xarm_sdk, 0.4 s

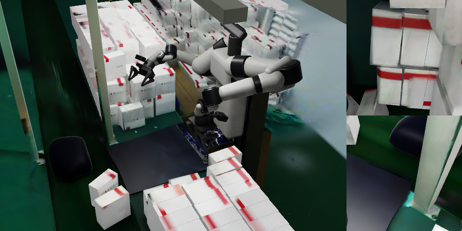R 354 -346 319, 76 47 -45, 54 -84 1, 89. L 259 289 370, 0 0 -100, -13 99 0, 89. Camera 785 1440 1354, -28 -78 -56, -94 33 0
right.set_servo_cartesian([354.1, -346.5, 318.6, 178.3, -63.0, 33.9])
right.set_gripper_position(837)
left.set_servo_cartesian([259.2, 288.6, 369.9, -179.9, 0.1, -172.8])
left.set_gripper_position(841)

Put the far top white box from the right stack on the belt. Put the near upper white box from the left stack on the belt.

right.set_servo_cartesian([316.8, -434.8, 375.2, 180.0, -64.3, 15.2])
right.set_gripper_position(849)
left.set_servo_cartesian([195.2, 289.3, 365.5, -179.9, -0.3, -173.0])
left.set_gripper_position(850)
